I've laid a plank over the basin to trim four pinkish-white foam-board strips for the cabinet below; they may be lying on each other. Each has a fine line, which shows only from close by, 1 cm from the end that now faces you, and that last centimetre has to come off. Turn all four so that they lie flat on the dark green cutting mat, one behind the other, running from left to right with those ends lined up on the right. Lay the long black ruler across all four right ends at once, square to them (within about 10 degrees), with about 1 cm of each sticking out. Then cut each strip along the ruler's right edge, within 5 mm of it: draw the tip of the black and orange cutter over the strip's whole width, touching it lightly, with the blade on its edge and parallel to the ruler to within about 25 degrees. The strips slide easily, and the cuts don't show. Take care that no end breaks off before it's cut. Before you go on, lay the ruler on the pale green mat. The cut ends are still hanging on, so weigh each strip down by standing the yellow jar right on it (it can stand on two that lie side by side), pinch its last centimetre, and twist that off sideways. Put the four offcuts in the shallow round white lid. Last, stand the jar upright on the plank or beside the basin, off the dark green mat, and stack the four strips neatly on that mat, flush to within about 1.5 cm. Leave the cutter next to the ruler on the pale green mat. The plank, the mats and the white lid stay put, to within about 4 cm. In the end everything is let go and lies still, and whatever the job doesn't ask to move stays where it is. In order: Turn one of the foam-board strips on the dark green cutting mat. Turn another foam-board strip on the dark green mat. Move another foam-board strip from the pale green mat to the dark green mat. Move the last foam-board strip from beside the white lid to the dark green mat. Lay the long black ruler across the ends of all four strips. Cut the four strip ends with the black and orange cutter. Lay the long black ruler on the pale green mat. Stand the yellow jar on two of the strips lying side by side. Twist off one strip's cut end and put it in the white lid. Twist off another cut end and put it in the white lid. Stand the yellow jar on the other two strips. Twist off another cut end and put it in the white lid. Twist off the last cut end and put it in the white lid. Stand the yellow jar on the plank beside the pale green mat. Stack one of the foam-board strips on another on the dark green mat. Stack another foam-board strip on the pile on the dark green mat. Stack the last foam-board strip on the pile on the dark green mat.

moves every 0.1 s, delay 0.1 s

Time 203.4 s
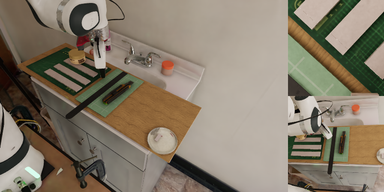C544 R466627409501600500485500599028e423485331

R501501504
R501501503
R501502502
R500503502
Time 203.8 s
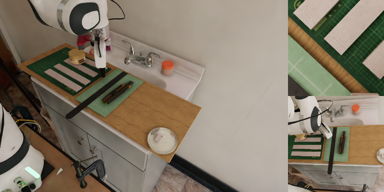C544 R466626410500600500484500599028e423485331

R500503501
R500503501
R502496499
R504488496499501500490
R516485480500506500490
R528483464500510499490
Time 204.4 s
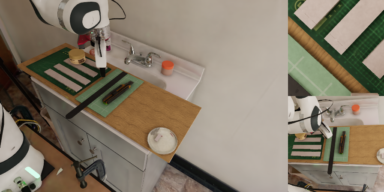C544 R466626410499600500485500599028e423485330

R541485444500514498490
R548488429500517497490
R549491421500518497490
R547492418500519497490
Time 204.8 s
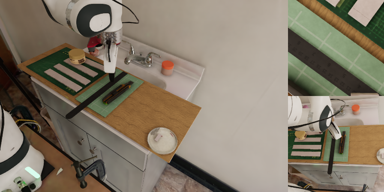C544 R481623394498600500501500600028e422485326

R546493420500519497490
R545493422500519497490
R546494423500519497490
R546494423499519497490
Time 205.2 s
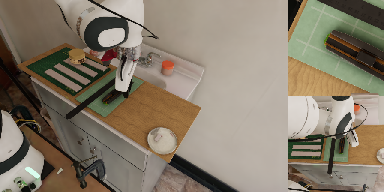C544 R497623373497600501522500597028e423484321

R547494423499518497490
R548495424498518497490
R548495430498516497490
R547497435497515498490
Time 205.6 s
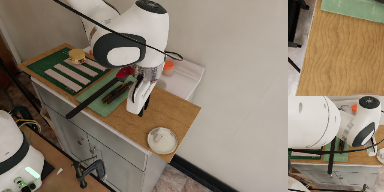C544 R512621351499600503542498591028e425484318

R540503447496512499490
R533508456496510500490
R524515469496506500490
R517519478496504500490
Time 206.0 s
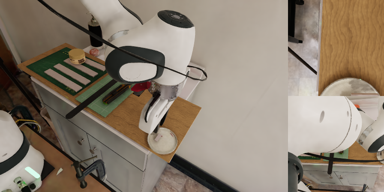C544 R522622337499600503554498584028e430485317

R512519486497501499490
R510518490497500498490
R508515493497500498490
R506512494498500498490
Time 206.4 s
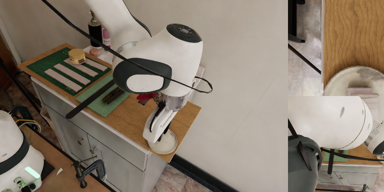C544 R524627334498600502555500583028e436486319

R506509495498500498490
R506507495498500497490
R506504496499500497490
R505503496499500497490
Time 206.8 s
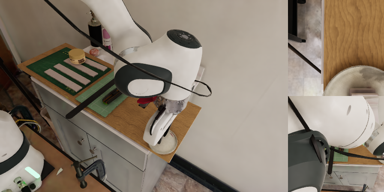C544 R524629334498600501555500583028e438487319

R504502496
R504502496
R504502496
R503502496
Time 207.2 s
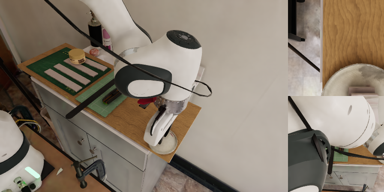C544 R525629334499600501556500583028e439487320

R501502497
R499501498
hold
R498500500
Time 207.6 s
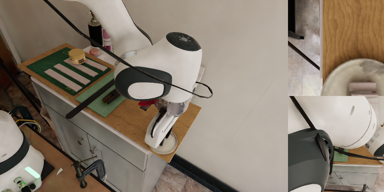C544 R526630333500600501556499583028e439487320

R498499501
R498499501
R498499501
hold
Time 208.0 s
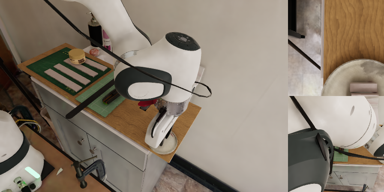C544 R525630333500600500555500584028e439487320

hold
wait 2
R499498500500500500514
R499498500500500500513
R499498500500500500508
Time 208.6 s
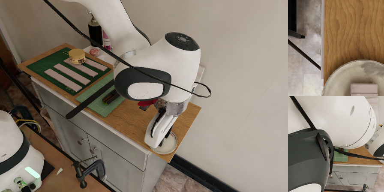C544 R525630333500600500555500584040e439487320

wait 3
R499489500
R499480500
R496460504
R491444508
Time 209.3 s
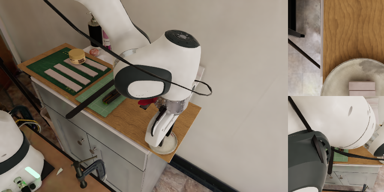C544 R526627333501600500555500584040e435486319

R474450528500500501540
R458463548500500501540
R443481564500500501527
R434495571500499501507
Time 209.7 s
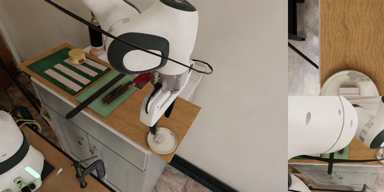C544 R518614344501600500556500583081e422484316

R432500571
R434500569
R437498569
R438497570
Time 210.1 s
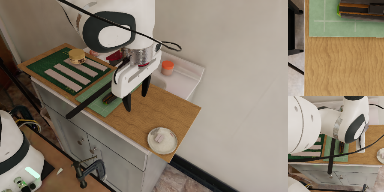C544 R498615364502600497555501584082e413484315

R437496572503500502500
R435497573504501503500
R434497574503501504500
R434497574503501504500
